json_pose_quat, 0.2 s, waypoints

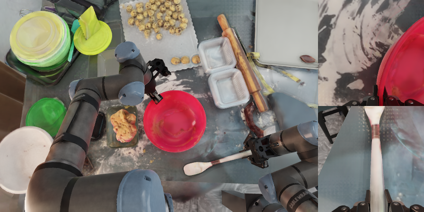R 229 -199 36, -14 43 -89, 96 29 0, 22. L 437 155 78, -22 -22 -95, -67 -67 31, 7. Camera 145 55 1013, 28 9 -96, 3 -100 -8
{"right": {"position": [0.229, -0.199, 0.036], "rotation": [0.189, -0.578, -0.782, -0.138], "gripper": 0.022}, "left": {"position": [0.437, 0.155, 0.078], "rotation": [0.145, 0.912, -0.379, -0.058], "gripper": 0.007}}

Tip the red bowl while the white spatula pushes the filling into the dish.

{"right": {"position": [0.228, -0.199, 0.030], "gripper": 0.045}, "left": {"position": [0.438, 0.154, 0.074], "rotation": [0.147, 0.911, -0.381, -0.058], "gripper": 0.036}}
